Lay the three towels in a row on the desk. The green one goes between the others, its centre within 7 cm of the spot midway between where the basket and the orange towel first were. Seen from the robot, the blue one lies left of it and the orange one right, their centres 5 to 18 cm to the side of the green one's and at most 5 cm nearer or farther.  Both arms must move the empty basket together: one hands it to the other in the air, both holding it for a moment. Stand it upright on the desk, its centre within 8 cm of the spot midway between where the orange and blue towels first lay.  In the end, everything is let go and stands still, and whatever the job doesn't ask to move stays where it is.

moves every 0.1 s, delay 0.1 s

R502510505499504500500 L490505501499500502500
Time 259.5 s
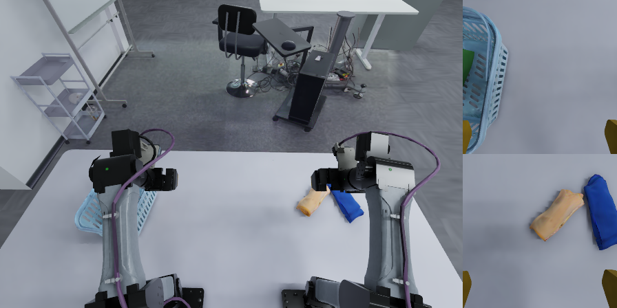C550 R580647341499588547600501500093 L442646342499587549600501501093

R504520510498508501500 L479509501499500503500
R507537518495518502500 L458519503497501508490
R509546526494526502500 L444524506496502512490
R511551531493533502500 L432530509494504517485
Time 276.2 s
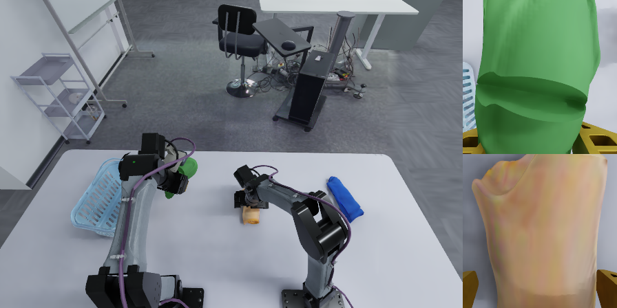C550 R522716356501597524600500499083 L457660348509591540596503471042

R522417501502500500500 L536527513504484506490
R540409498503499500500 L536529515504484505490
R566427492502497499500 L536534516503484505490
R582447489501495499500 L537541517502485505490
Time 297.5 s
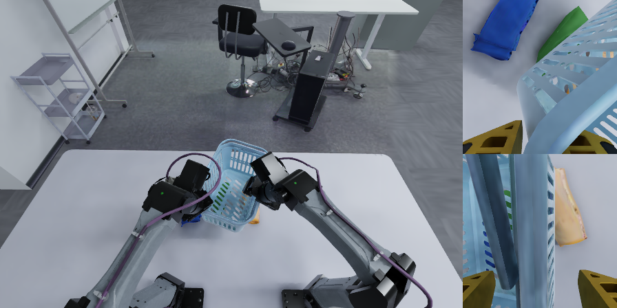C550 R523665340481588543587536466057 L476664330508591541581470550018

R497507504498499499460
R498508503498499499460
R498506502499499499463
R499503501499500500482
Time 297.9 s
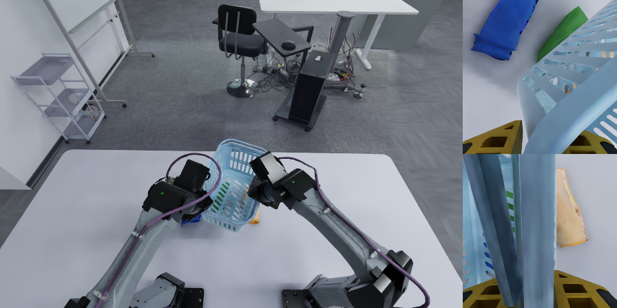C550 R522666341481589542587535466018 L476664330508591541581470550018

R499501500500500500491
R499501500500500500491
R499501500500500500491
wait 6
L500499500500500500539
L500498499500500500539
L498489495501500500528
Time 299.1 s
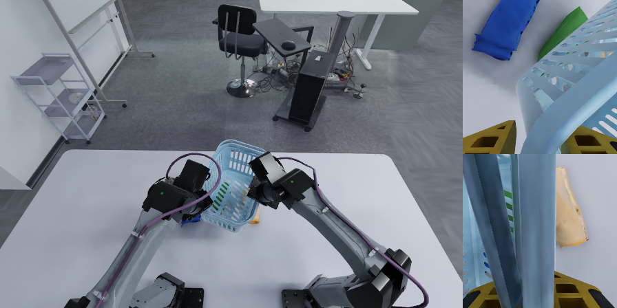C550 R522667341481589542588535467010 L476663330508591541581470550027

R500494501 L496484489501500500500
R500492501 L492469479501504503500
R500492501 L488459469500507507500
R506492502 L471464473499514516500
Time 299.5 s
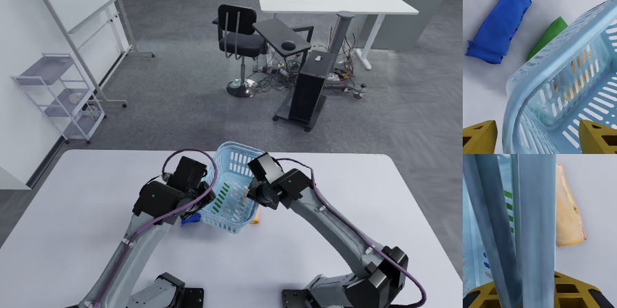C550 R522669341482590540588533466010 L476652329512587548581463546055

R513492503 L455474482500520523500
R527492505 L439496494498524531500
R539492505 L437508501496528533500
R554493505 L446511505495531530500
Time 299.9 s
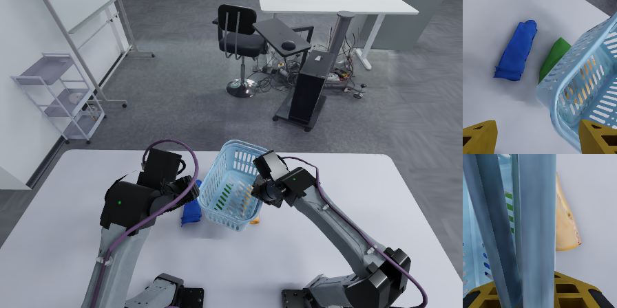C550 R527669343483590541587533464010 L463639328504583555591474533055

R563495505501495500491 L455510507494532525500
R571497505500493499491 L469510508493528518500
R573498503498491498491 L478510508492523513500
R572500501498488499491 L491512505492517507500
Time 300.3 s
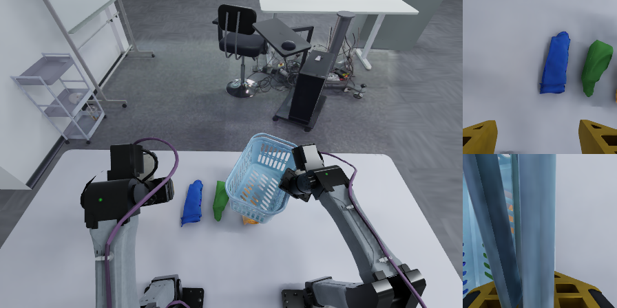C550 R548667348486589543585534459010 L447638329495583555598495517055

R570499502497486499491 L497511502493512504500
R568499507498485500491 L501511499494508501500
R567499512499485501491 L500511498494505500500
R566503511499485501491 L499512498493502499500
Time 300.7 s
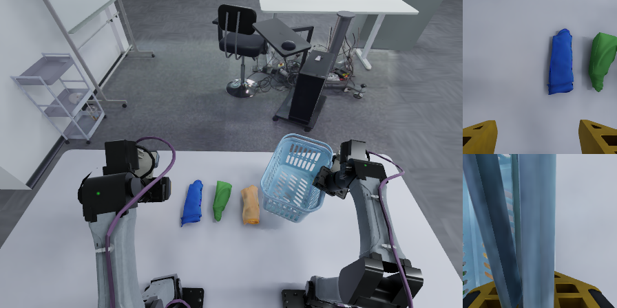C550 R578668350490591540586528457010 L445638331496584555600502504055

R566506510499486502491 L499512498493501499500
R562510510499486502491 L500511498494501499500
R560514509499488503491 L500509498496501499500
R549521508499489504491 L500506498
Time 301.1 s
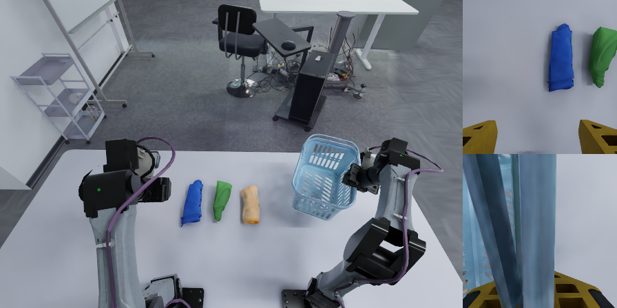C550 R609672355492592537589524461010 L445640331498585552600502502055

R540527506500490505491 L500506498
R524533504500491506491 L501505499
R514535506502493506491 L500504499
R504532508504494505491
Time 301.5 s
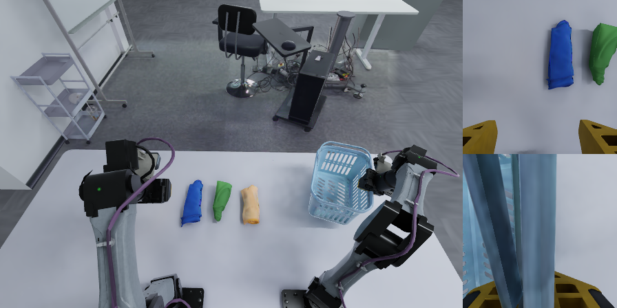C550 R625682356490594533591522464010 L445641331498586550600501501055

R497533507504495505491
R494530504502496506491
R494524504502497506491
R494515504502498506491
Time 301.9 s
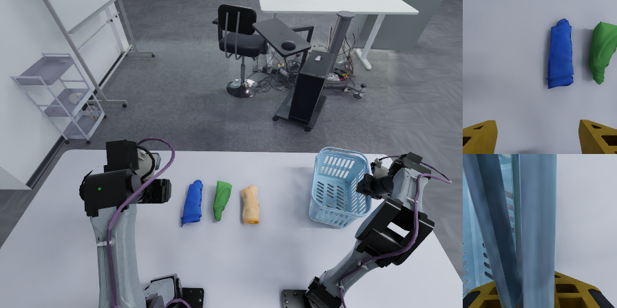C550 R627689356490594534592522467010 L445641331498587550600501501055

R493511503502498506491
R492509501501498507491
R491509500501498507491
R490509500500498508491
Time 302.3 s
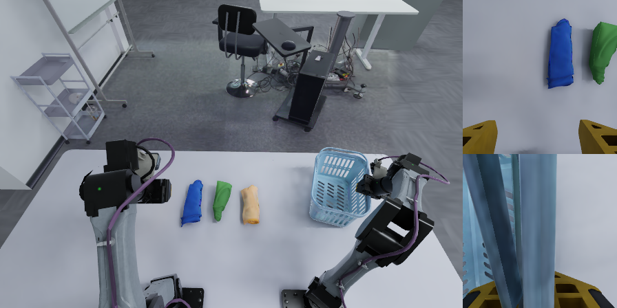C550 R628691358491593536592521468010 L445641331498587550600501502055

R490509499500498508491
R491508499500499507491
R492505498500499505491
R494502498500499504491
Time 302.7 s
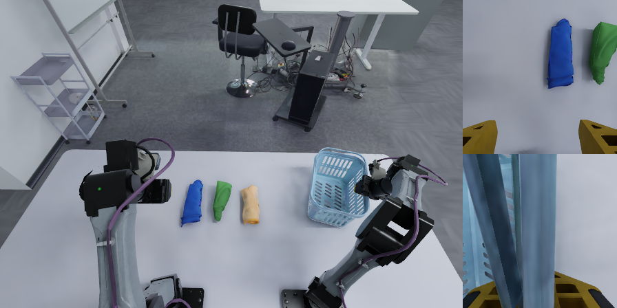C550 R627693358487592536592525469010 L445641331498587550600501502055

R496500499
R498500498
R499500498
hold
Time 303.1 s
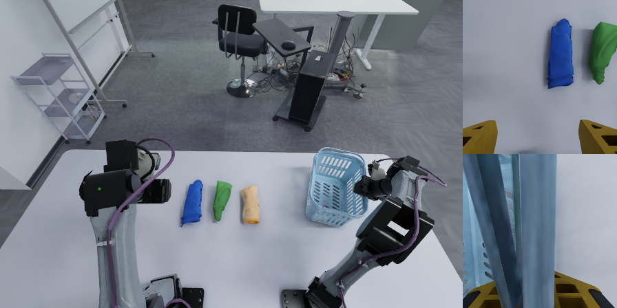C550 R626693358484592537591528470010 L445641331498587550600501502055

hold
hold
hold
hold
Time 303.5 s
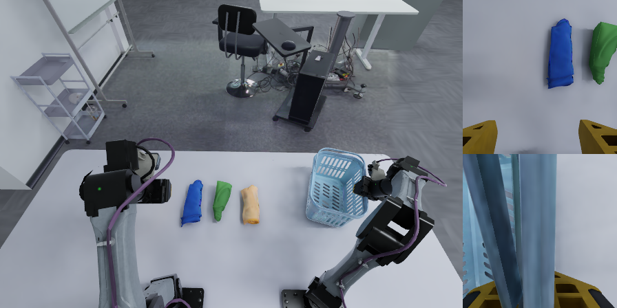C550 R626693358484592536591528470010 L445641331498587550600501502055

hold
hold
hold
R501499501500500499540
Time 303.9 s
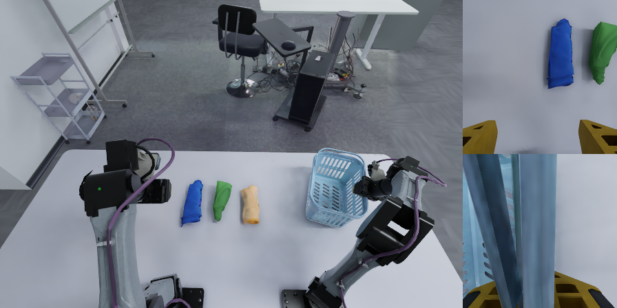C550 R625694357484592536591528470010 L445641331498587550600501502055

R501499501500500499540
R502499500500501499534
R502500500499501498508
R502500500
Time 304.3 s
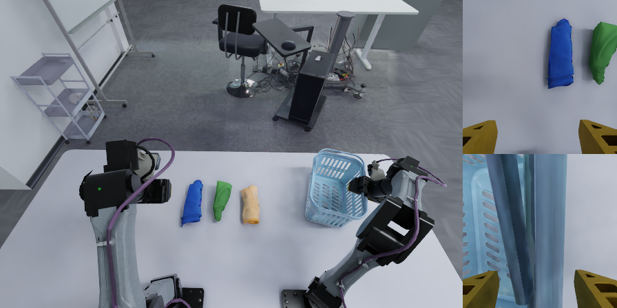C550 R625693358483591537591529470053 L445641331498587550600501502055

R503500500
R503500499
R503500500
R504490496
R506480491
R508463483
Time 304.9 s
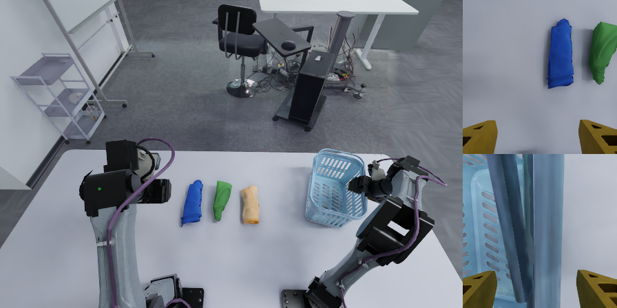C550 R626692358484591537591528470055 L445641331498587550600501502055

R509450475
R507446471
R502449470498498501500
R494463472496497503500
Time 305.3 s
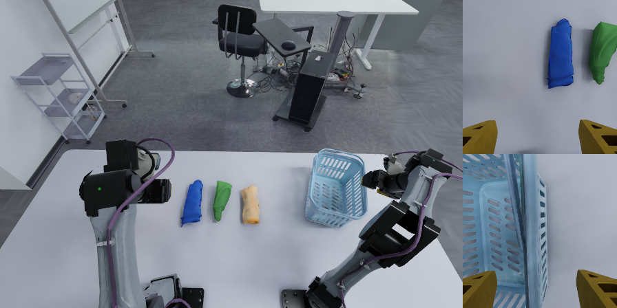C550 R632677354488591540591526468055 L445641331498587550600501502055

R491474476496497504500
R490489483496497504500
R491498488496497504500
R493503492497497504500
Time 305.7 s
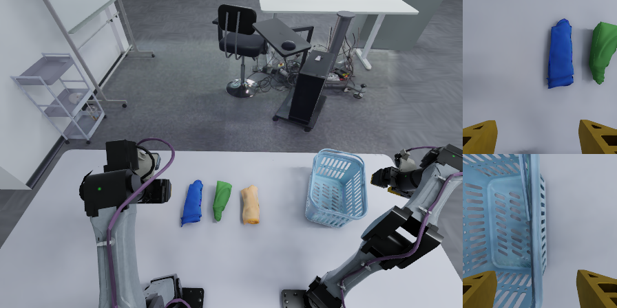C550 R632667349488592538591525468055 L445641331498587550600501502055

R495503495498498503500
R497503496499498502500
R497503497
R498503498
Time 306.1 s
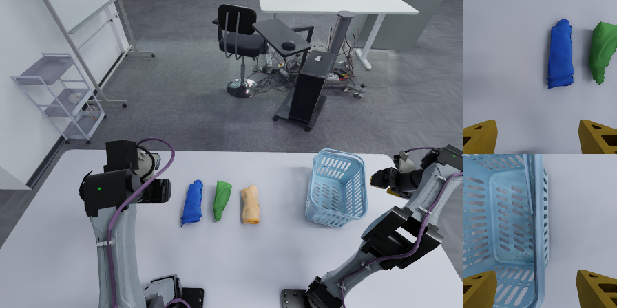C550 R631667348486592537591526469055 L445641331498587550600501502055

R498503499
R498503499
R499502500
R499502500
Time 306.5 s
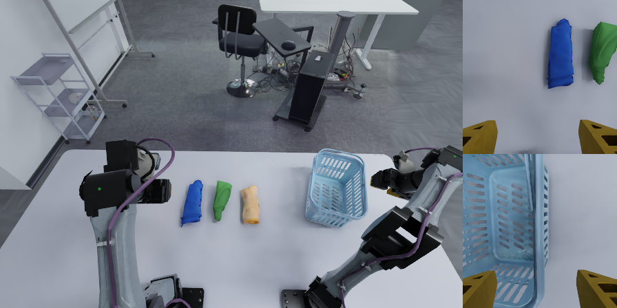C550 R631668347486592536592526470055 L445641331498587550600501502055

R499502501
R499502501
hold
hold
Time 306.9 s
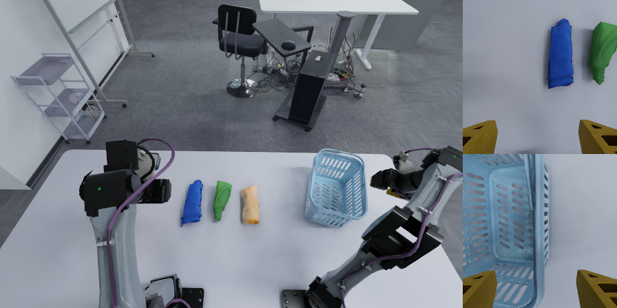C550 R631668347485592536591527470055 L445641331498587550600501502055

hold
hold
hold
hold
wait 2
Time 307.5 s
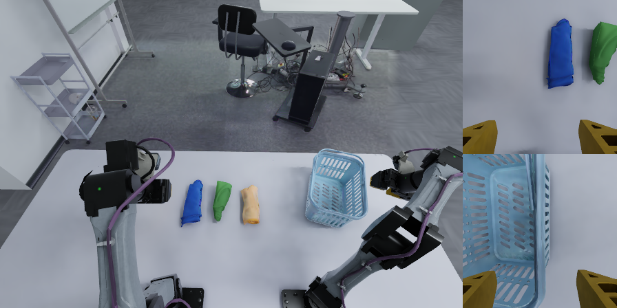C550 R630668347484592536591527470055 L445641331498587550600501502055

hold
hold
hold
hold
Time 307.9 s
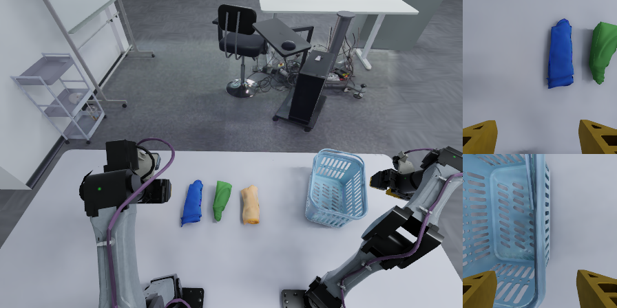C550 R630668347484592536591528470055 L445641331498587550600501502055

hold
hold
hold
hold
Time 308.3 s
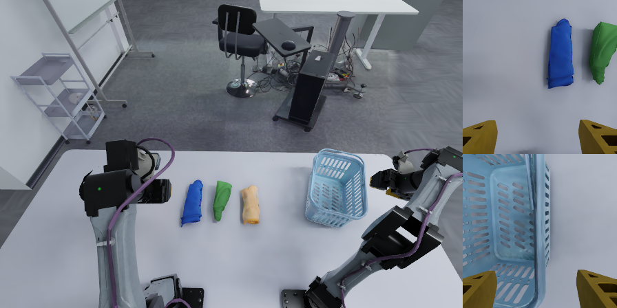C550 R630668347484592536591528470055 L445641331498587550600501502055

done
